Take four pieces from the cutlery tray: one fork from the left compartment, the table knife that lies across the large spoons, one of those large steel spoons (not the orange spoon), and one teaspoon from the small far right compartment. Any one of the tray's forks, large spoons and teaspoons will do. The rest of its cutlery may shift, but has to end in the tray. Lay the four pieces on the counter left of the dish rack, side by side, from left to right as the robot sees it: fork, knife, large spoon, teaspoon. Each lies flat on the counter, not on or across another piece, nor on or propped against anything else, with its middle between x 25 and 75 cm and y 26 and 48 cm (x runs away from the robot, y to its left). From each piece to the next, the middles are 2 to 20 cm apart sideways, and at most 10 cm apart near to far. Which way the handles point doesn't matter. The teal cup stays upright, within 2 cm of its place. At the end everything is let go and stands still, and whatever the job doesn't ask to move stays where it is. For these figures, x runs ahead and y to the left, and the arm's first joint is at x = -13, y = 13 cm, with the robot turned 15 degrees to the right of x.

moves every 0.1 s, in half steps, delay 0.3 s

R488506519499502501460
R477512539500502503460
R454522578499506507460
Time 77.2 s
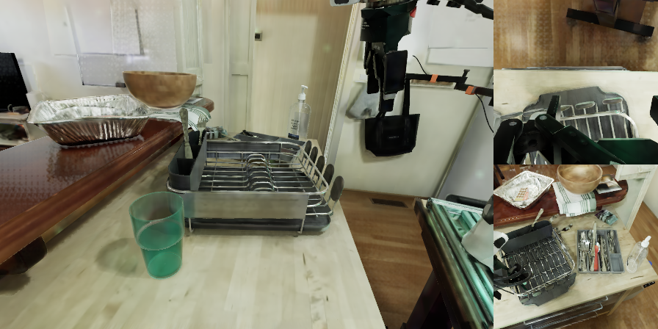C524 R564519368526595517484521404084e665437347

R437530611499506510460
R419538641499508510460
R407542657497508509461
R399542663496508510469
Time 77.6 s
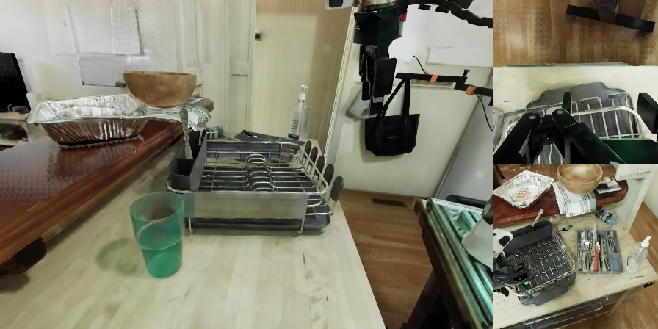C524 R561521373524596516482521404060e662437349

R392544664496506510478
R390542666496506510487
R390542666497506511495
R390542666499506510500
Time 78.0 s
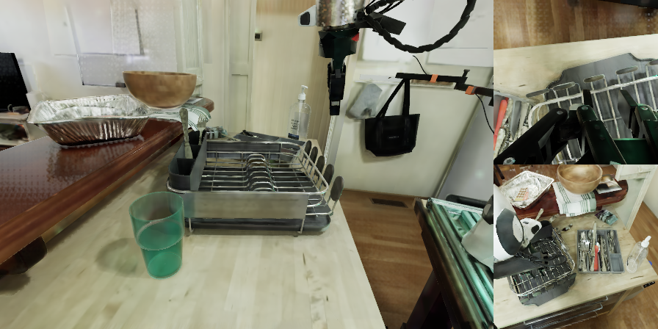C524 R550528394519597514475518405025e651436354

R389542667499506510500
R390548666499506510500
R389554667497506511500
R397572659499508513500
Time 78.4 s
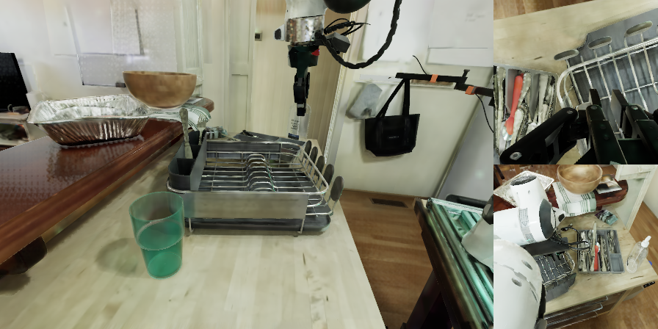C524 R537534417513598511468515406015e636438365

R404590648498508514500
R419608621496506510500
R434618600496502507500
R448622575496498504500
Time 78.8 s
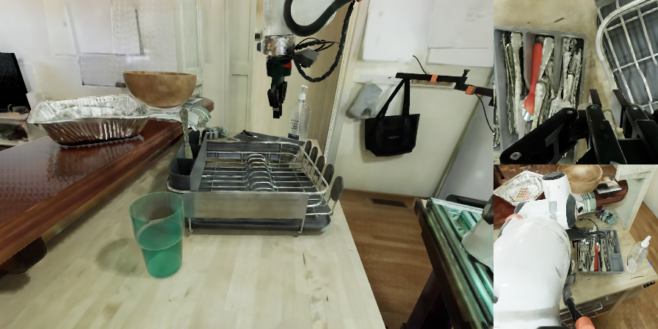C524 R524543440508599511463514408015e621445376

R459624561
R470602543
R478580532
R484544523
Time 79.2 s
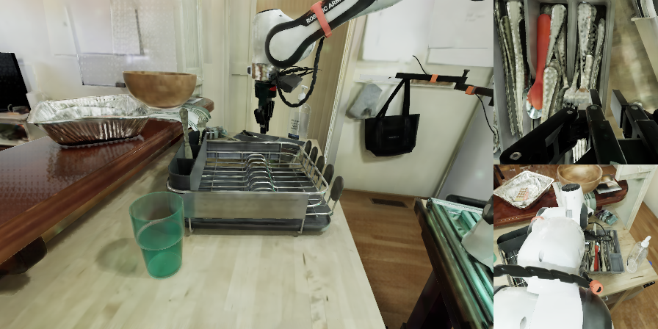C524 R517562453506599510460512409015e610455386

R486514517
R488498516
R489492514
R490494513
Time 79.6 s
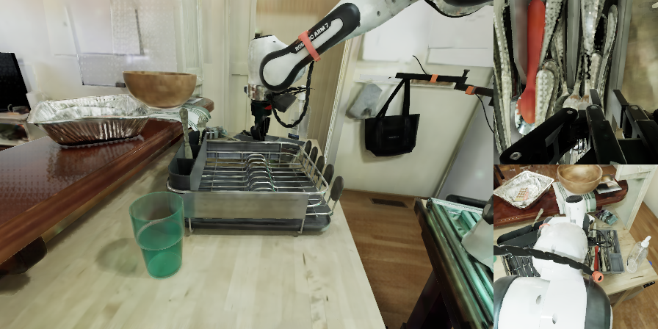C524 R516575456506599509460511409015e604462391

R493496513
R495498509
R496500507
R497502503
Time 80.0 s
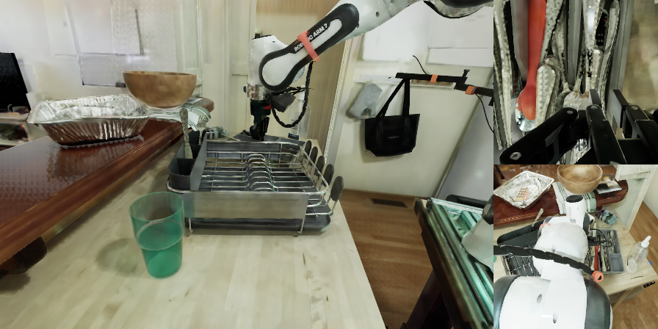C524 R515574457505599510461511409015e604462391

R497504500
hold
hold
hold
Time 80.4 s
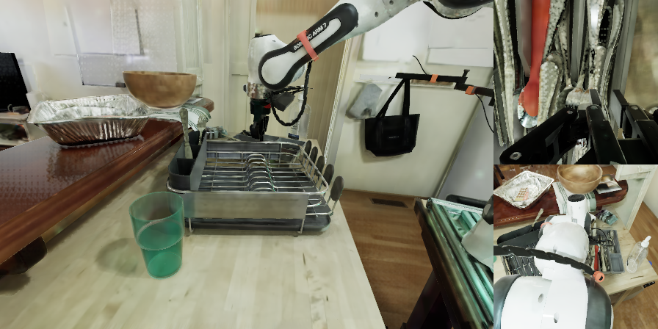C524 R514574458505599509461510408015e604462391

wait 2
R509506503
R517516505
R521526506
R526536508
R523540505
R520540502
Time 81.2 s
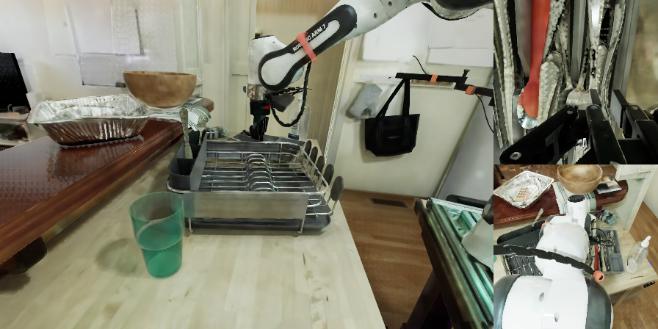C524 R514575459505599509461510408015e604463392

R514528500
R513524498
R513520498
R513518498
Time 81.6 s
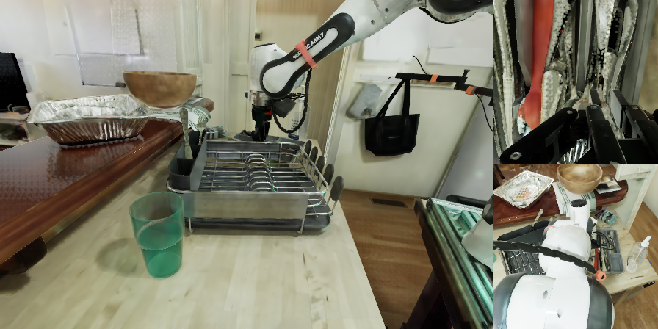C524 R516580460505599509461510409015e603464393

R513518498
R511520500
R511518500
R511516500
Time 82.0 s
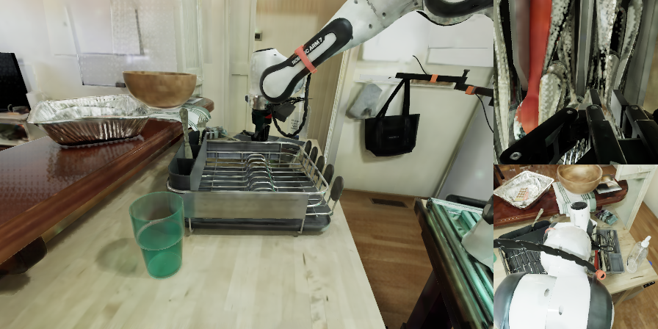C524 R516583460505599509461510408015e602465394

R513514498
R511512497
R511512497
R511512497
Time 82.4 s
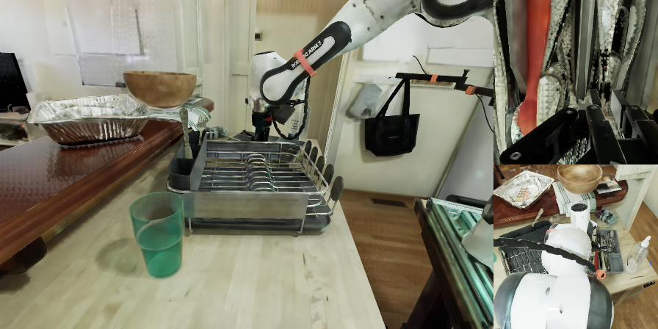C524 R516585461505600509461510408015e602466394

R511512497
R511512497
R511512497
R511512497
R511512497
R511510497500502500485
R511510497500502500485
R513512495500502500488
R511512494500500500492
R511510494500500500492
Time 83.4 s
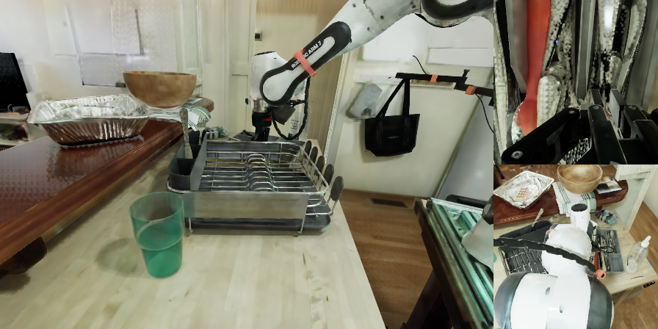C524 R516585461504599509461510409011e602466394

R511510494500500500492
R511510494
R511510494
R513510495
R513510495
R504494496
R497480497
R496462499
R493444499
R493422499
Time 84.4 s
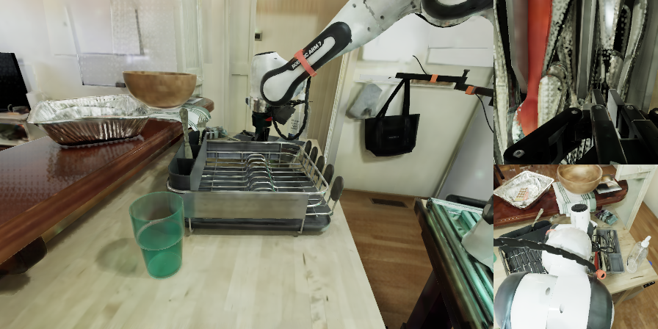C524 R516585461504599509461510409009e602466394

R497404497
R501420493
R504440490
R507464487
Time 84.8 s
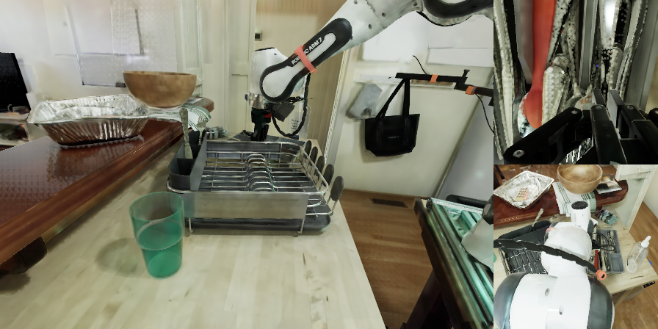C524 R515581462503599510461511409009e603465394

R507480487497500494492
R507484487496500496492
R504484487
R503482491
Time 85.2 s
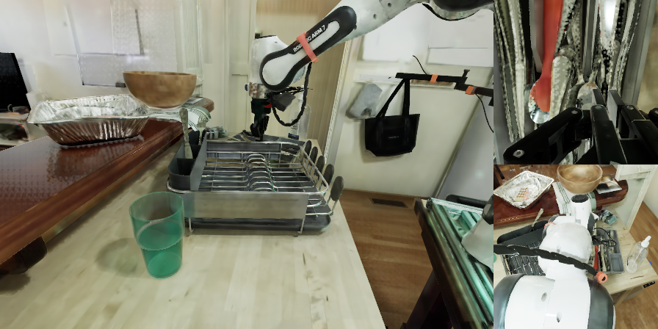C524 R514574463503599511460511409009e604463393

R501484496
R501488499
R501494499
hold
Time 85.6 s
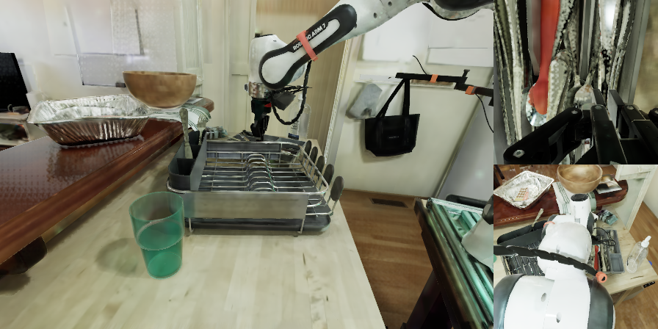C524 R515573461504599509461510409009e604463392

hold
R501504501
R501504501
R501504501
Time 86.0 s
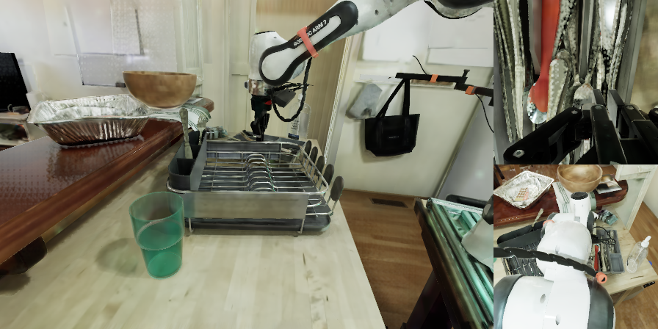C524 R515572461504600509461510409009e605462392

R500504500
R500504500
R500504500
R500504500
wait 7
R499478499
R497458497
R495416487
R494380478
R493356446
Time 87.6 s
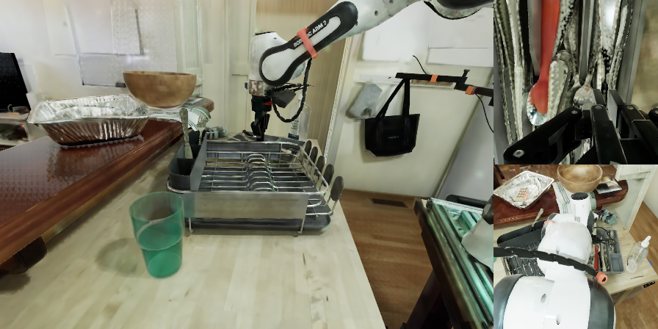C524 R515572461504600509461510409009e605462392

R491348417500500497492
R491378376498496496492
R490410347497496494492
R494452329497498494492
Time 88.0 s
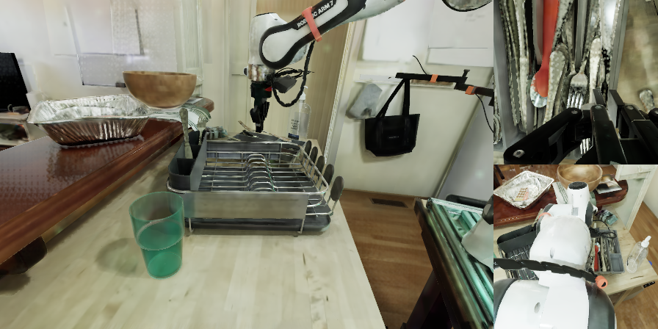C524 R513558458503600509462509408009e608458389

R499480323497498494492
R505494323498500493492
R508498326498500493492
R509494327498500496492
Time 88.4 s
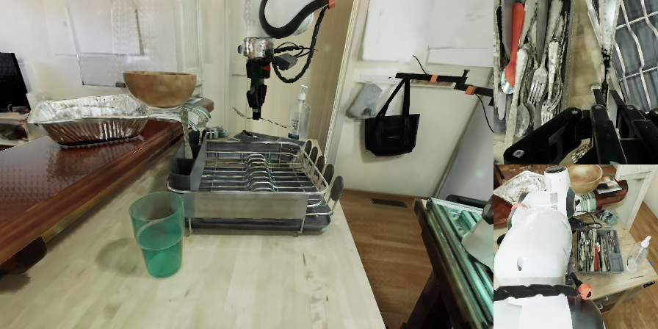C524 R509544436504600507467508406009e612451380

R508492329498500496492
R508490331498500496492
R507490333
R507490333500502497492
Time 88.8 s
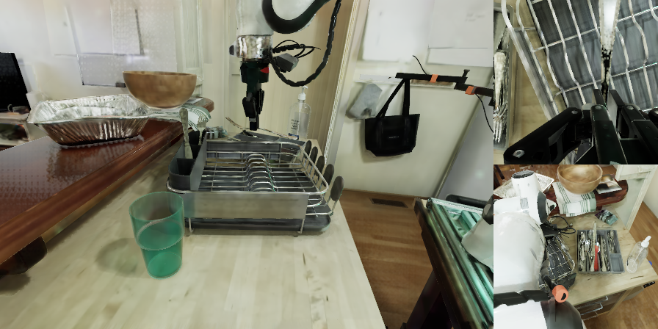C524 R506545409506600504472506404009e614448373

R504490333498500496492
R502490334
R501490336500500494492
R500490337500500494492
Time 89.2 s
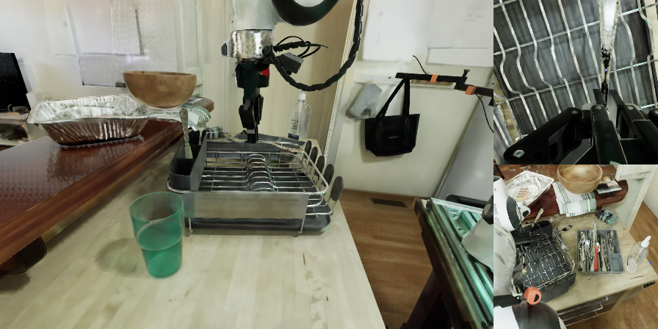C524 R505545381507600502476504403009e615446366

R494492337500500494492
R488492338498500496492
R481494336498500496492
R476498337497502494492
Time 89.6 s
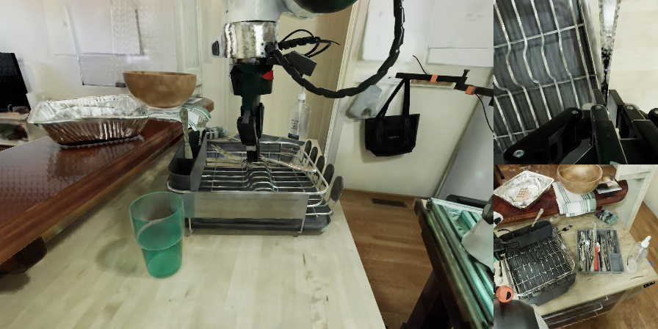C524 R505544355509600501480503402009e615446361

R473502334497502494492
R471526341497500494492
R473548348498498493492
R480586379500502494492
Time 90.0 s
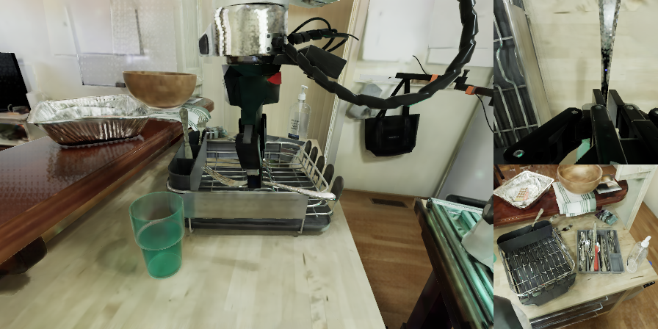C524 R504544329510600499484501401009e611447356

R482614406504504496492
R483638445506506500492
R484650471506506503492
R486640489506508503492
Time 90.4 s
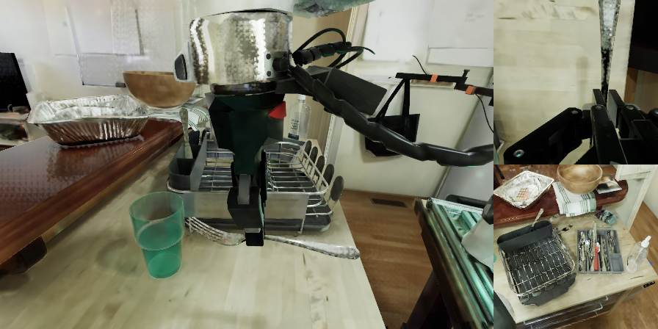C524 R504551305513599496488498401009e604453351

R490626502506508503492
R490602507507506504492
R490584507507506507492
R490562507507506507492
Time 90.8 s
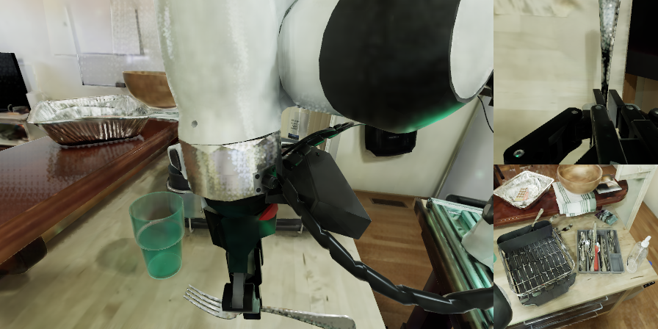C524 R504572299515599495488497401009e595461349

R492546506509506505492
R492534506509504505492
R492528506510504507492
R489520506510504507492
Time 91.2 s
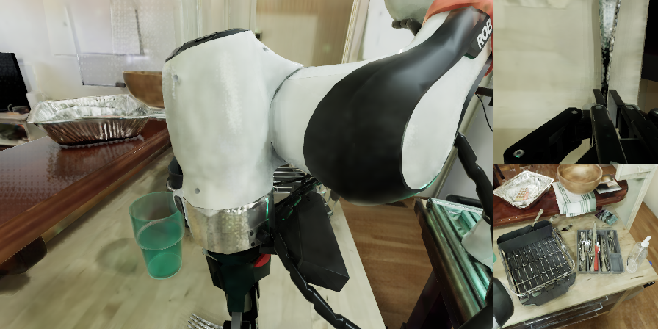C524 R504585299515599494487496401009e591465349

R490514507509506505492
R490510507509506505492
R490506507509506505492
R490506507509506505492
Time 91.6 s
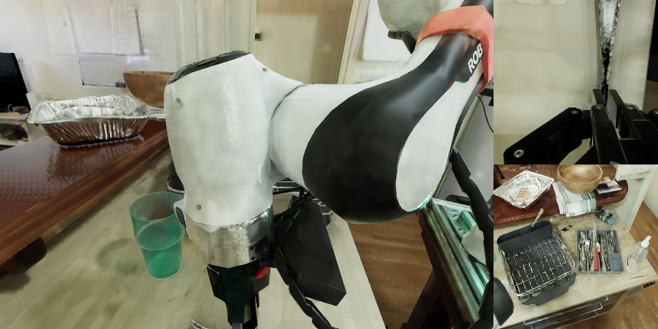C524 R504588299515599495487497401009e590467349

R490506507509504505492
R493504504507504504492
R496502502504502504492
hold
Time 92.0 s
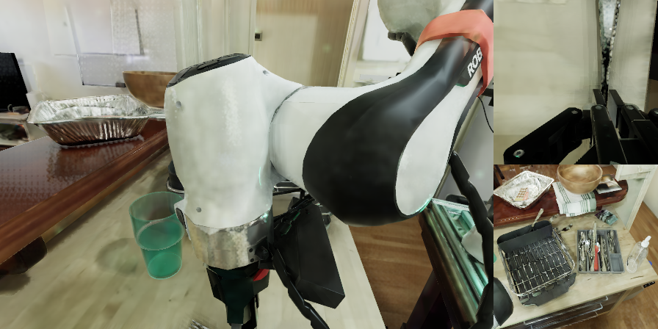C524 R503589299514599496486498401009e590467349

hold
hold
hold
hold
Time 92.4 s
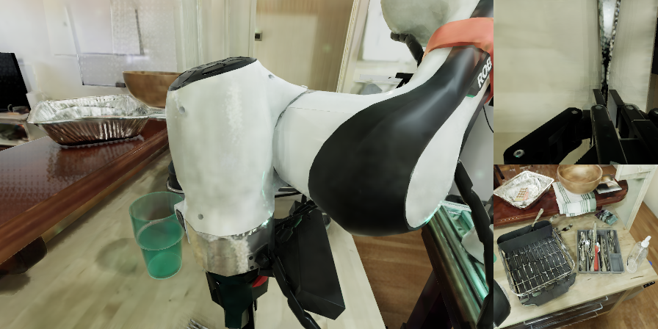C524 R503589299512599498485500401009e590467347

hold
hold
R501496501500500500518
R501494501500500500518
R499474501500500500517
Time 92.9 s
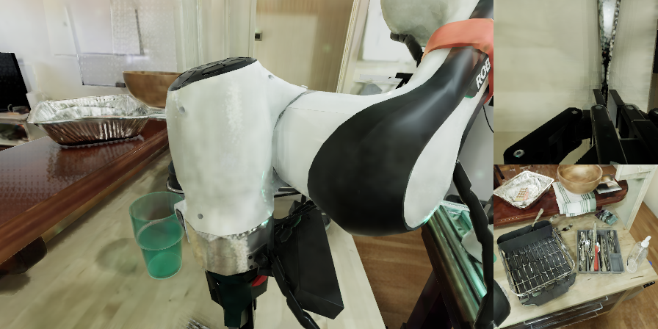C524 R502589300512599498485500401008e590467347

R499454501500500500508
R496424502
R497400503501500501500
R500368506502500504500
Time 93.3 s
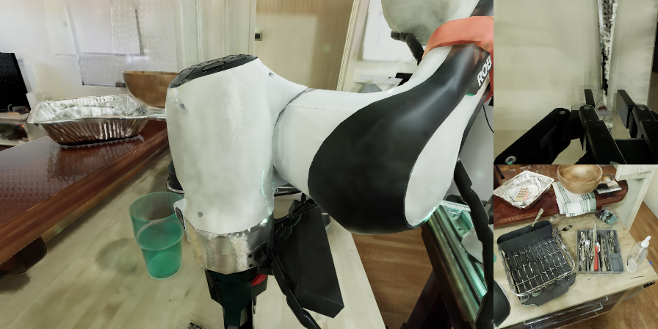C524 R502588300512599498485500401026e591466347

R502344507500500506500
R505334527500500508500
R510334548500500511500
R517360587499504507500
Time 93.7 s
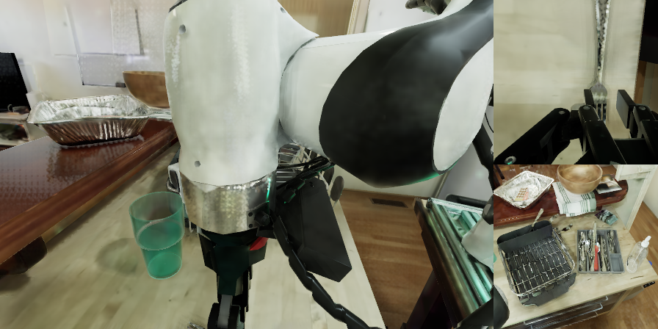C524 R499575301507600500485501401026e595461348

R526388621499506501500
R533432649499508499493
R533464666497508497493
R535488670497508497500
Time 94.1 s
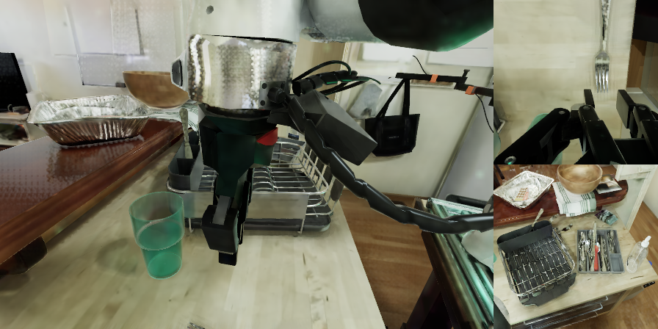C524 R496550308498600502482501402026e606452350

R532500667497506497500
R526502662496506499500
R523502659494506500500
R520500656494506503500
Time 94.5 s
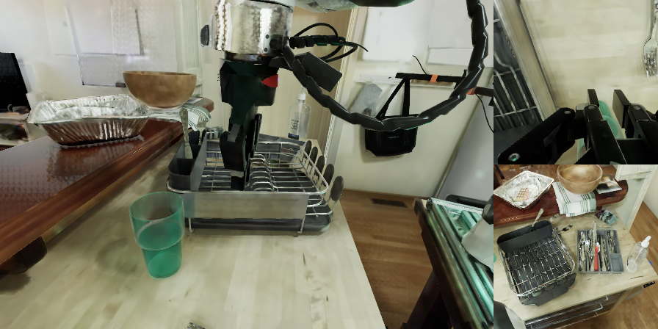C524 R499543335497600504475503403019e614446356

R517500657494506503500
R517500657494506503500
R516500655494504503500
R513500655494504503500
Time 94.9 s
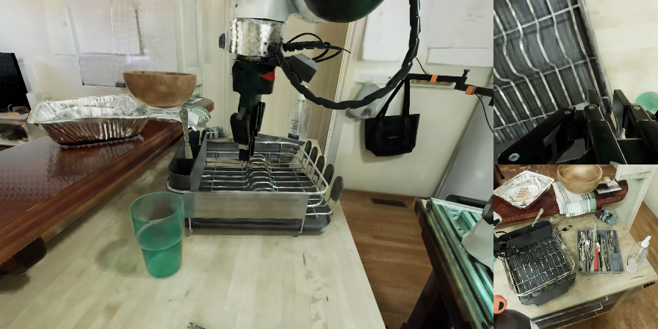C524 R501544362497600505469503405019e619444361

R510500655495504506500
R506500654495506506500
R502500656495506506500
R497502657494506503500
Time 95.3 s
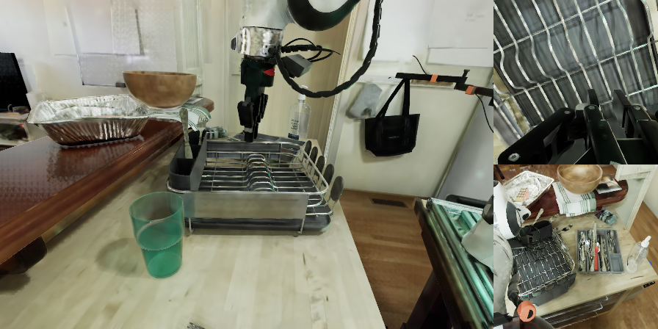C524 R504543388496600505464504407019e620443365

R489504660494504503500
R482506662493504504500
R479508665493504504500
R478510666494504503500
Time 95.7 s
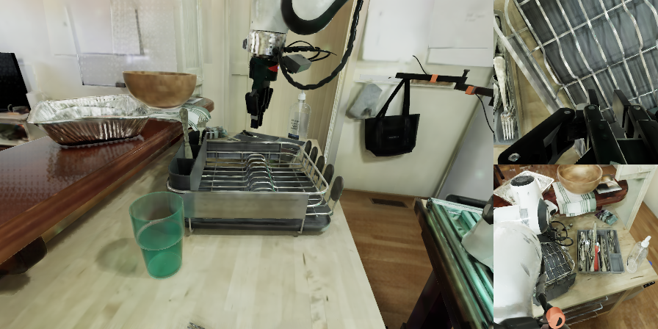C524 R508542414494600507458504409019e621444371

R479510668494504503500
R479514668494506503500
R481520666493506502500
R478542658493506502500
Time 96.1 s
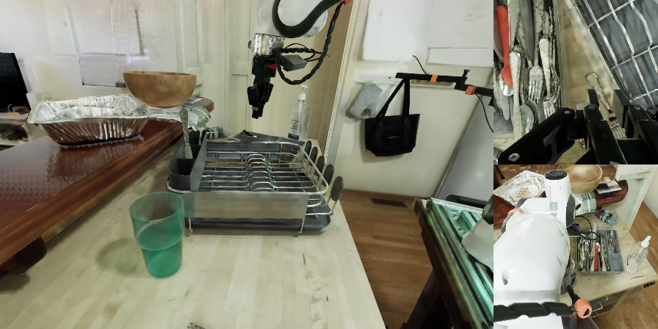C524 R509542440492599508453503412019e617448378

R475564652492506503500
R470592625492502503500
R466612603492498500500
R461624573492496500500
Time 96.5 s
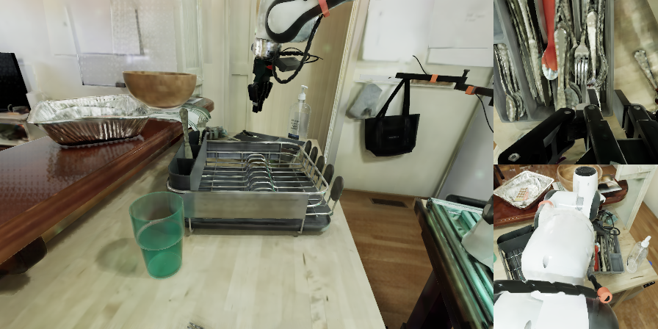C524 R511544466491599510447503416019e611455388

R456626555493494502500
R457608537494494503500
R463588525496494504500
R468554516496494504500
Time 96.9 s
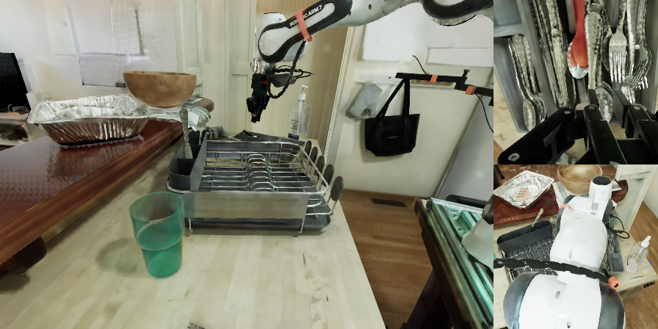C524 R510559480492599508444503417019e605466398

R475526512497494506500
R478510509497494506500
R480504506496494504500
R485506505496494504500
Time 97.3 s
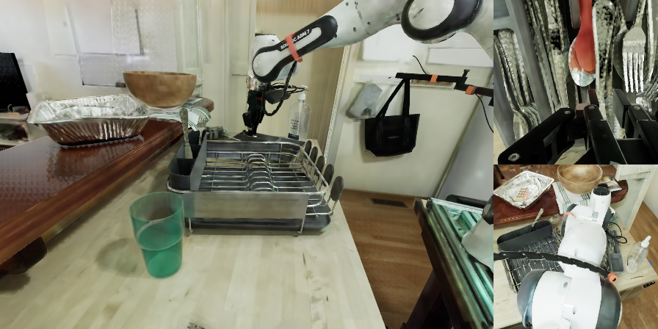C524 R508572483493599508444503417019e601474402

R486508503494494503500
R489510503494496503500
R493510502
R497508500
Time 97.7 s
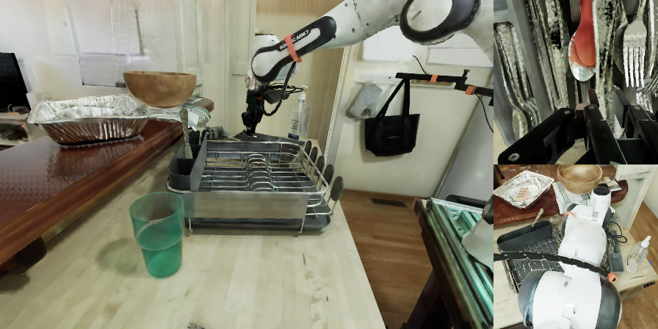C524 R506571484491599508445502417019e600475402

R498502496
R500498494
R500494494
R501496496
